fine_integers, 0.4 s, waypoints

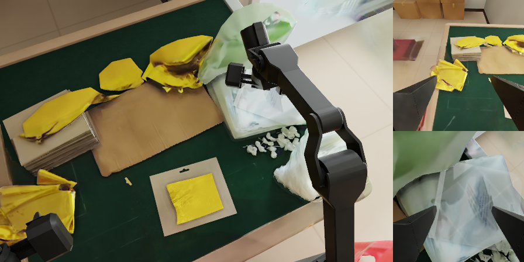R 517 -386 93, 32 -33 -89, -66 -75 4, 86. L 353 237 293, 78 0 -63, 0 -100 0, 86. Camera 138 4 787, 42 -20 -88, -46 -89 -2
51657,-38605,9265,26922,-9932,6284,8600,35253,23726,29251,28306,-9,13511,8599

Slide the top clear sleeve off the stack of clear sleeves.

52016,-38915,6382,26938,-9857,6285,8600,35251,23726,29237,28307,-9,13506,8600
